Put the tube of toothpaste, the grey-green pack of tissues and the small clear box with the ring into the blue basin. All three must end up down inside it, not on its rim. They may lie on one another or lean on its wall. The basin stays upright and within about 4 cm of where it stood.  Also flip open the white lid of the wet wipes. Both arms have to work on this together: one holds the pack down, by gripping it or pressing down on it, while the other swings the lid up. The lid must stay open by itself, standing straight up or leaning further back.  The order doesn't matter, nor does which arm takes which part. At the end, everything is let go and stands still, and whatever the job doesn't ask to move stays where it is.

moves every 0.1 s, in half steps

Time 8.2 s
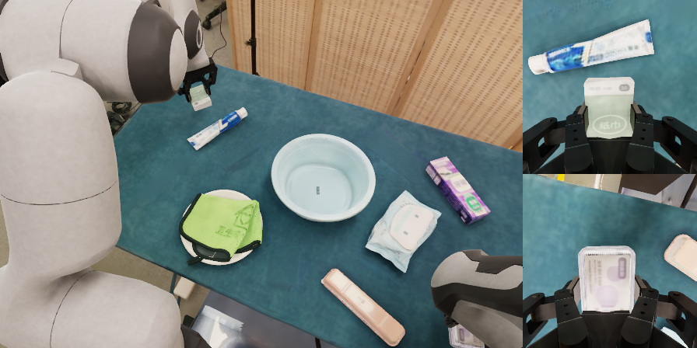C556 R599686284499600499401500517056e548538226 L453681438502600502409503458043e449562332

R459346531504446498490 L579364392493488510490
R446364546504442500490 L596396372493488510490
R440404551503446501490 L606436359493488510490
R439436554502452504490e467514460 L609462353493488510490
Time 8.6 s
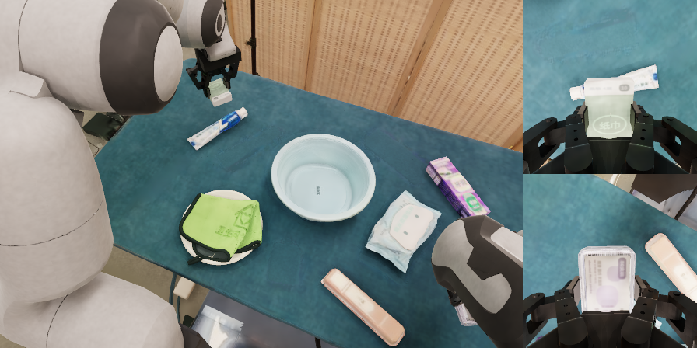C556 R593667292503600501400503491056e533541211 L471667424501600500411501454043e452552319

R447466543498464505490 L609478353495488509490
R456484533497472508490 L609482357495488509490
R466494517497482508490 L607482362500488509490
R475498507498488510490 L608482369501488508490
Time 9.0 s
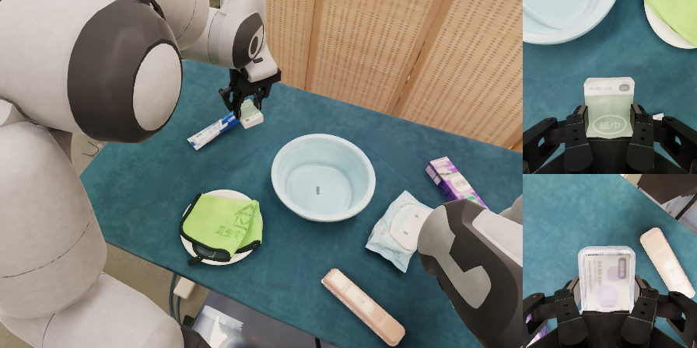C556 R589664297504600501402504479056e533542210 L491667404499600496413498451043e454547309

R478500501498492510490 L608482373503488507490
R480498500497494508490 L608482375503488507490
R482496499499496507490 L607482378503488507490
R482496499499496507490 L609482381503488507490
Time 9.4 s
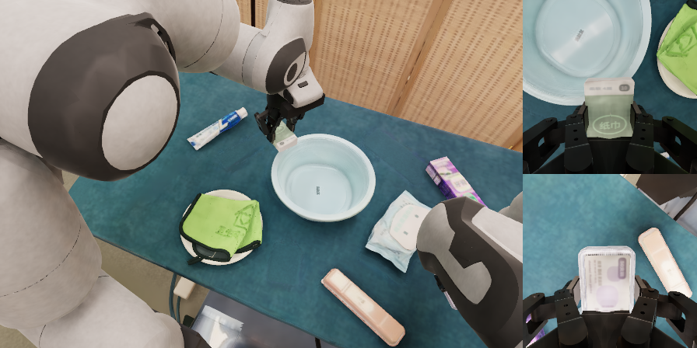C556 R588664298502600501403502477056e533541210 L512666385498600495415496447043e457544302

R486496498499496507490 L603492388504488509490
R492496497 L598502395504488509490
R497496497 L573532417504488509490
R501498497 L552558440503490507490
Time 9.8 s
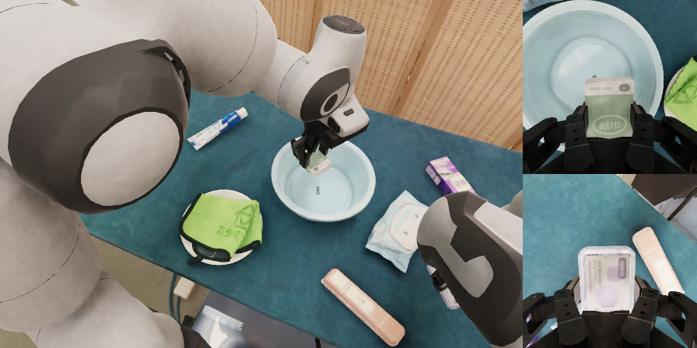C556 R586664298499600500403499475056e533541210 L529669369497600494417495444043e460544299

R503498497 L520580471503490507490
R503498497 L501592493503490507490
R505498496 L487590506505492506490
R503498497 L483584510504494505490
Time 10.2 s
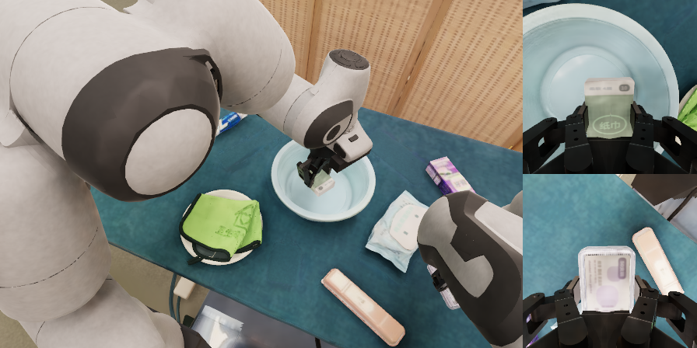C556 R586664298499600500403499475056e533541210 L531682365497600494419494442043e466547303

L478576510504496505490
L476572511504498505490
L477562512504498505490
L480554513504498505490
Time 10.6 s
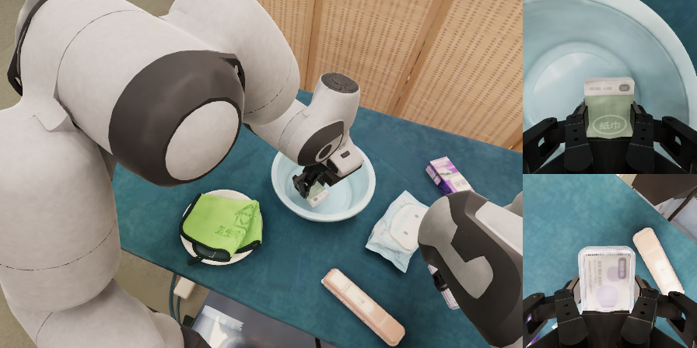C556 R587664298499600500403499475056e532542210 L530693364497600494419494442043e469551308

L482544514504498505490
Re491502504 L485536515504498505490
Re489502505 L487532515504498505490
L489530516504498505490
